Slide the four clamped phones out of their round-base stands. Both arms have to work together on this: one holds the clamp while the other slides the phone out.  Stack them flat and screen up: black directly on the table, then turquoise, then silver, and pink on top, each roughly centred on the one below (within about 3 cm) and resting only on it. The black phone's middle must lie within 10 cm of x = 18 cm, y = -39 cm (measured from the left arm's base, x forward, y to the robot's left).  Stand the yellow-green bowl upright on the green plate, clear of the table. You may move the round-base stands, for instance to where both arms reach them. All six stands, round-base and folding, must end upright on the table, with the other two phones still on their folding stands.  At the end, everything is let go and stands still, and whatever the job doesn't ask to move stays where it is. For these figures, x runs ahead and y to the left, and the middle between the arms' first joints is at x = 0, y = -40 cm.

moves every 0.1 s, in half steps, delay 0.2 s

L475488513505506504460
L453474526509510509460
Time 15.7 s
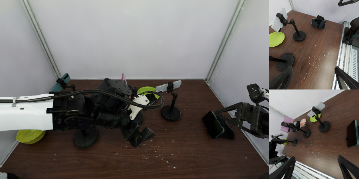C538 R571583319452555568582557512095 L508593320570565529541497409095

L431460537515516510474
L441452530515514506500
L439438522516520505500
L439438517517524507500
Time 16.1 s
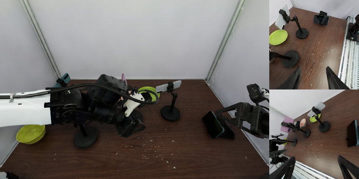C538 R571583319452555568582557512094 L502594325567568530539502408055

L430434522519526510500
L445434521518520504500
L443428513520522503500
L438430504519526506500
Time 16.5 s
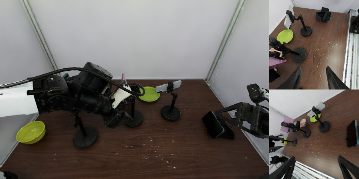C538 R571583319452555568582557512094 L492589330564571529533509406055

L423428510521526509500
L440434507519522506500
L437438498519524506500
L433446493520524507500
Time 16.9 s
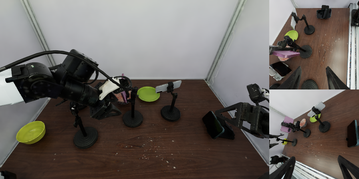C538 R571583319452555568582557512094 L482583333562572530526517405055

L417444497521524509500
L435446497519520506500
L434444492521524505500
L432450489520526507500
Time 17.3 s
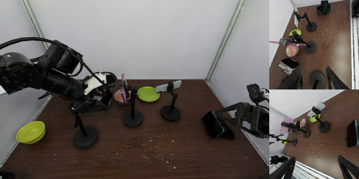C538 R571583319452555568582557512094 L471579335560574530518524405055

L416452491522526511500
L435454490519522506500
L435456485520526507500
L431462483520528507500
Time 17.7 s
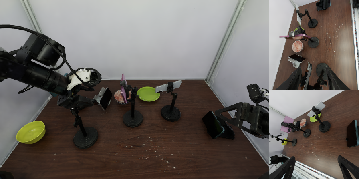C538 R571583319452555568582557512094 L460575337558575532511532406055

L423466487521526509500
L438468486518524508500
L453474485517526507500
L465482490516526505500
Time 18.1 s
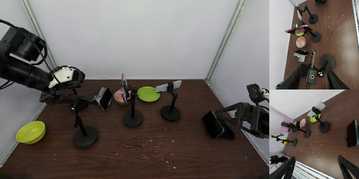C538 R571583319452555568582557512094 L448572338555576534503539408055

L465490494515522503500
L472492495513520502500
L479494491512518500500
L485498490507516501500
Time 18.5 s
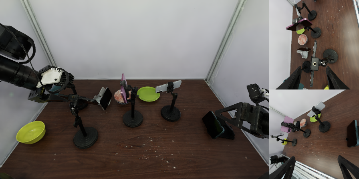C538 R571583319452555568582557512094 L441572339554577535494545411055

L487500489506514499500
L489500488504514500500
L487502489502512499500
L488502491502512499500
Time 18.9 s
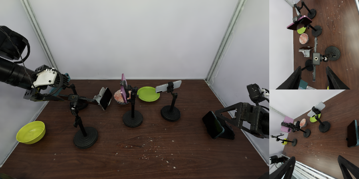C538 R571583319452555568582557512094 L437572340553576537490549413055

L493500488501510497500
L500500487501510497500
L506500485498508496500
L506498485498506496500
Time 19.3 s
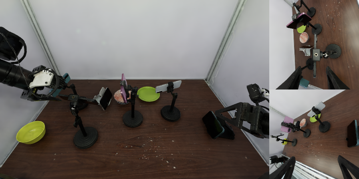C538 R571583319452555568582557512094 L435572340553576537487551415055

L506498485497506495500
L506498485497506495500
L504498486497506495500
L501498490
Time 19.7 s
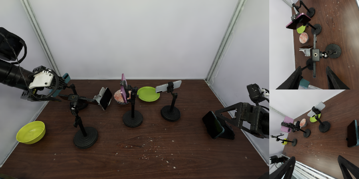C538 R571583319452555568582557512094 L435572340553576536486551415055

L500498496
hold
hold
hold
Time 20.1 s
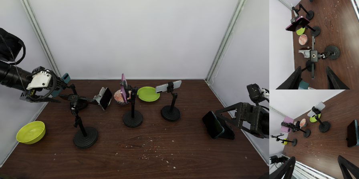C538 R571583319452555568582557512094 L436572338556576534485550415055

hold
R474490512498488505493 L513520511503496501500
R447478524497476511493 L529540520505496502500
R447476524497474511500 L529538523507496501500
R431456528503470514500 L534532534510494501500
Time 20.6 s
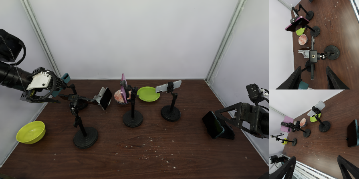C538 R570584320451557566581557512090 L436574338556576533484549414055

R423438526511466519500 L532526546513490500500
R423432521513466520500 L534526545512490500500
R412430518514464522500 L523518538509492500500
R407436517512462523500 L512502534509490500500
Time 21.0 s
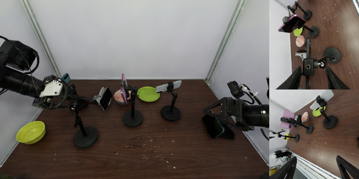C538 R562584324442560555578561515088 L441581339556576533483549415055

R405438513511464521500 L505498529507492501500
R402436512511466524500 L503500523505492502500
R399434511511466524500 L502502520504492503500
R402428508512468526500 L502502520504492503500
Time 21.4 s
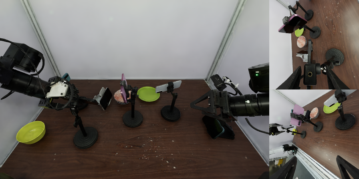C538 R549581327431558544571566526088 L443582341557575535484551416055

R400428509510468527500 L501502515504494503460
R399432507508468527500 L503502510501496502460
R400434504507468526500 L502502504500498500460
R399434503508468527500 L501502502500500500476
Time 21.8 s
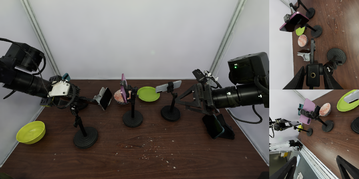C538 R536577329422553533562570535088 L443582343555575537486552416033

R398434501508468527500 L501502502500500500476
R402434499508470527500 L501502502500500500476
R402434499505468527500
R401432497505468527500
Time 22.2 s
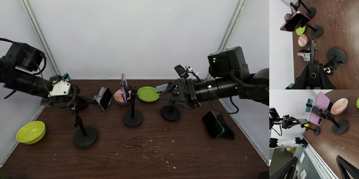C538 R521574331415548521552574542088 L443582343555575538487553416025

R404434495505468527500
R402438492505468527500 L500476500
R403438489504468528500 L501452497
R406438490504468528500 L500432496
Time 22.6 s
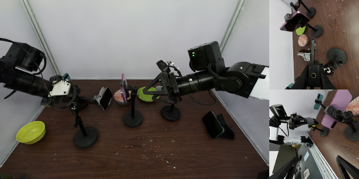C538 R507571333409541509541578547088 L443582343555575538487552416025

R405438488504468528500 L499410473
R404440486504466528500 L497390449505500497490
R407440484505468527500 L504374436511502492490
R405442481503468526500 L506366431514502488490
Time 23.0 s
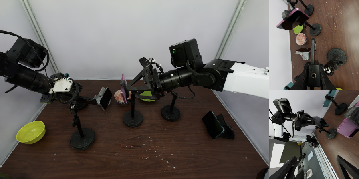C538 R493568334406534497528582551088 L443581343550580534485547413025

R409446479503468526500 L503368426516502487490
R414446476502470524500 L498374426517500486490
R439454476503476521500 L494392439516500487490
R453458476502478517500 L494402447516500487490
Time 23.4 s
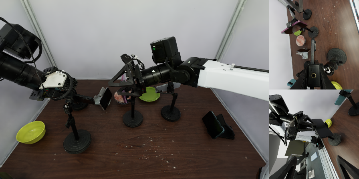C538 R478565334405526485515584553088 L444571335550581532483545412025

R460458476502482517500 L494410455516498487490
R458454477505482518500 L496412459516500487490
R462464475503484514500 L497414461516500484490
R467468477502486512500 L495416466518500483490
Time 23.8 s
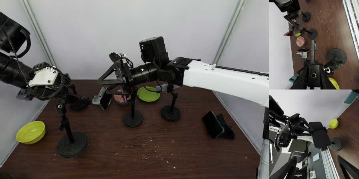C538 R470563334405521478506584553088 L444565329549581532483545412025

R472468479502488512500 L495422471518500483490
R477466478502488512500 L496422472518500483490
R478466480502488512500 L496422472518500483490
R478466480504488511500 L496420472520502482490
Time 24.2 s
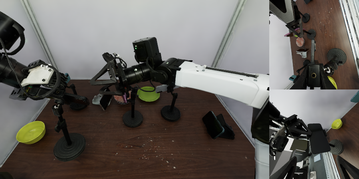C538 R466563333405519474502585553088 L444562326548582531483544412025

R480468479504488511500 L497424474518502483490
R485472481503490510500 L497430479518502483490
R491474480502492508500 L498434483518502483490
R495474482502492508500 L500438487518502483490
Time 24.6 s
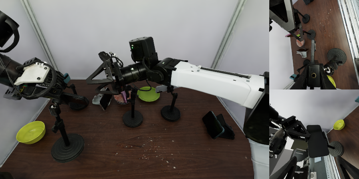C538 R463562333406517471499585553088 L444559323548582532483544412025

R495472482503494510500 L499440489518502483490
R495472482505494509500 L499438489520502482490
R495472482505494509500 L500438488520502482490
R496476484504494507500 L501442490518502483490
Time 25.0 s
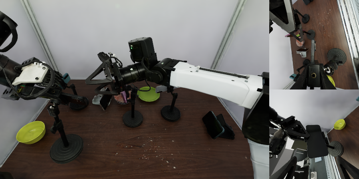C538 R462562332406517471499585553088 L443559323548582532483544412025

R499480489503496505500 L502454492515502485490
R501488497 L505472497509502491490
L508492502
L511500508
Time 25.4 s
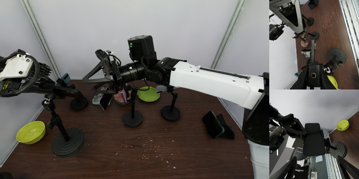C538 R462559330406514468495584554088 L442552321553576538486552416025

L511500508
L509500509
L507500510
L506498506
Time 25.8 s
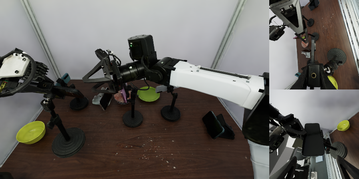C538 R462558330406514468494584554088 L443551320553576538486552416025

L502498504
hold
hold
hold
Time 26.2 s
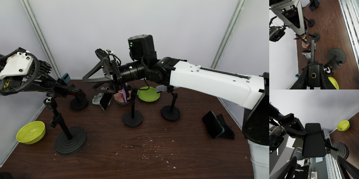C538 R462558330406514468494584554088 L444551322554575538486552416025

hold
R474500489497498504500
R448496476493496508500
R424500469495496507500
R408510461497498506500
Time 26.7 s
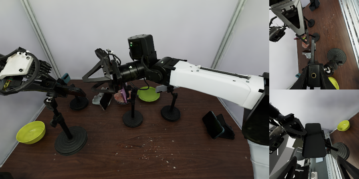C538 R461557330406513468493584554088 L444551322554575538486552416025

R434510475
R464506492
R489498506501506502500
R497490511502506504500
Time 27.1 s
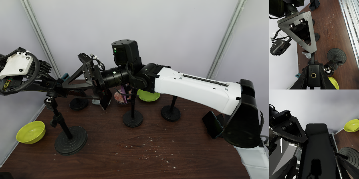C538 R449559323408510463489585551088 L444551322554575538486552416025

R496492509502506504500
R496496509
R498498508
R498498505
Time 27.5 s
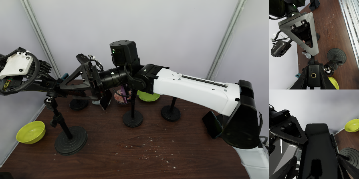C538 R449559323407510464490585551088 L444551322554575538486552416025

hold
hold
R500504500
R500504500
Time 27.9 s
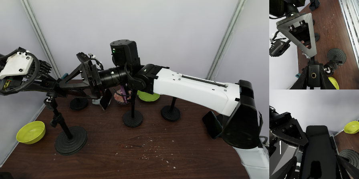C538 R448558324406509466489585552088 L444551322554575538486553416025

R500506500499500498460
R500506500499500498460
R501502497500498500460
R503500496500498500460 L500504500
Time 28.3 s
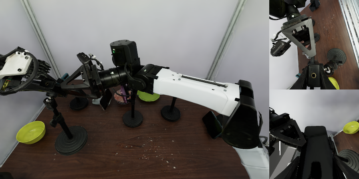C538 R448558324406510467490585552072 L444550321555575538486553416025

R501500497500498500460 L500504500
R501500497500498500460 L500504500
R527494487495502491490
R554488478493508483490
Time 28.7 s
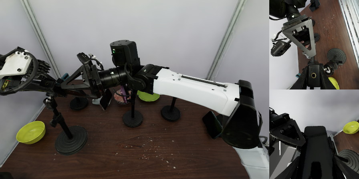C538 R448558324406510467490585552072 L444550321555574538486553416025

R577480465489510476490
R592470455487512473490 L493500504
R602478458489506476490 L482502505501492506490
R614488459490500482490 L467508511504486511490
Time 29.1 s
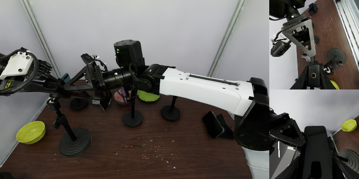C538 R452558322405513472497586551072 L447550320560573533483552416025

R624494460492494486490 L454512516505480518490
R632498458493488490490 L440512519507472521490
R634494457493484492490 L423510521511466524490
R631494456493480492490 L412510523513460527490
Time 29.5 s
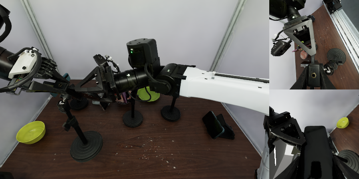C538 R462558320403517480505587549072 L455550318568569523477550416025

R616492458493482490490 L409512525511458528490
R500500500500500500490 L402518526511456533490
R500500500 L400518525511456533490
R488494502 L408514523511460528490
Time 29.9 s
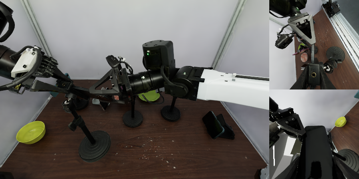C538 R471558318403517481505586550071 L456549318570568522477551417025

R498490496 L422510515509466525490
R507490496 L431510515507470521490
R508490498 L433510516507470521490
R508490498 L433510516507470521490
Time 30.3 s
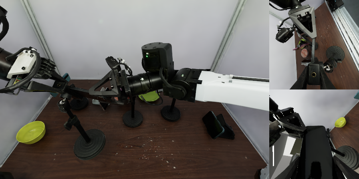C538 R469559319403516482505586551071 L453550319566570526479551417025

R513482491494488494490 L433508516507470521490
R516474484490476490490 L433508516507470521490
R539478479490476490490 L433508516507470521490
R565484474492480493490 L439510517507472521490
R585490468493484495490 L442512515505474522490
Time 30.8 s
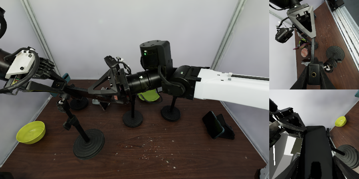C538 R468558319404518479505587550071 L452550319566570528480551417025

R597492465493484495490 L442512515505474522490
R598488467493486495490 L442512518507474521490
R579490473490488494490 L443510520509474520490
R562490476493490495490 L451508515508478519490
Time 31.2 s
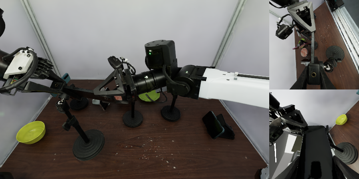C538 R474558317404517476503587550072 L451550319565571528481551416025

R542486477497492499490 L486500503504494507490
R537482475501492502490 L512498498
R537474480503494505490 L522500502497508495490
R538466482507494508490 L523500501497508495490
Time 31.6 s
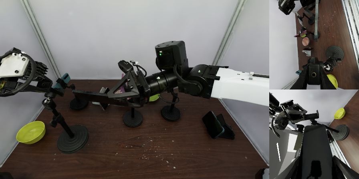C538 R482561316406521473507589545072 L441551321551576541487553416025

R538464482507496510490 L522500502497508495490
R536466483507496510490 L518498499497506495490
R530468484507496508490 L513494500499504494490
R523466488509494509490 L509494500
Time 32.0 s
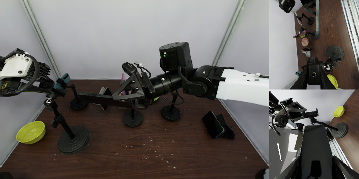C538 R485562315406521473508590543072 L442552321552577538486552416025

R517466489509494509490 L505494502
R516468487509494509490 L503496501
R516468487508496507490
R514468488508496507490
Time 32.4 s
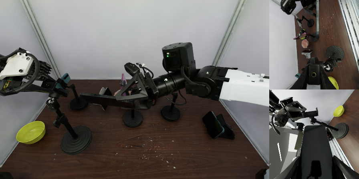C538 R486562315406521472507590543071 L444551321554575537486552416025

R515468490507496508490
R510474493507496508490
R505482497505498504490
R500492500
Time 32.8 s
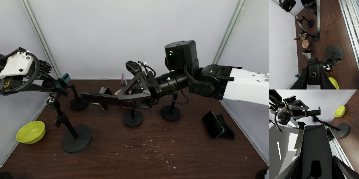C538 R488559314406520472505589545071 L444551322554575538486552416025

R496498502
R496498502
R496498502
R496498502
